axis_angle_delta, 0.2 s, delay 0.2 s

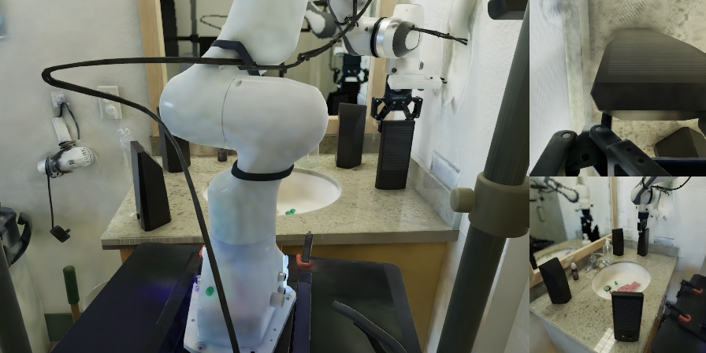R 626 -327 171, 1 0 -100, -20 98 0, 74. Camera -564 -122 526, 90 14 -40, 15 -99 0

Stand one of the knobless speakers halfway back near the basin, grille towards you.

position: 0.3 -0.1 0.5; rotation: -0.07 -0.40 0.91 0.6; gripper: 3.5
